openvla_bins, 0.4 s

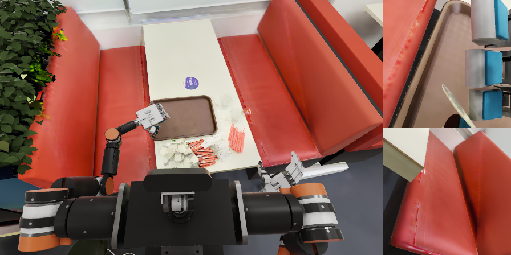R 433 201 1137, -2 -37 93, -100 4 -1, 142, tips -102 -34 149, -164 -200 127, -135 -219 125, -105 -237 123. L -196 -16 1242, -18 21 96, 47 -84 27, 0, tips -98 77 127, -80 85 111, -49 89 92, -24 103 80. Camera 1142, 2 -50 -87

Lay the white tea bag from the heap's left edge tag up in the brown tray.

128 128 128 128 128 128 254 128 128 128 128 128 128 128 128 128 128 128 128 125 67 164 109 82 84 0 128 128 128 128 128 128 128 128 128 128 128 128
